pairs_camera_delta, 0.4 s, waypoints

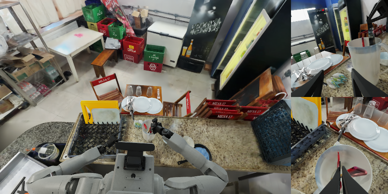R 60 260 1216, -52 -19 83, 80 -44 40, 3. L -227 343 1211, 73 -57 38, 68 69 -26, 44. Camera 1439, 3 -64 -77

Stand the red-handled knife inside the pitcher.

R: position x=-14 y=+15 z=+68 rotation rx=-4.3 ry=+3.5 rz=-1.8 grip=-3 | L: position x=+0 y=+0 z=+0 rotation rx=+0.0 ry=+0.0 rz=-0.1 grip=+2
